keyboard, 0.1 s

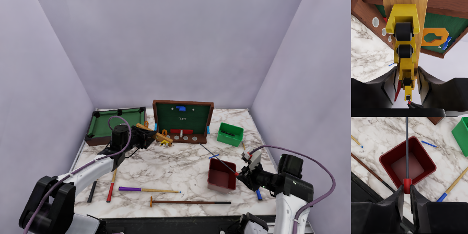R 273 649 278, -51 60 62, 74 -5 67, 14. L -108 654 486, 50 37 78, 19 -93 32, 32. Camera 840, 1 73 68, 100 -1 0

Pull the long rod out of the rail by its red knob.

R> d11 w5 e3 x14 L> x32
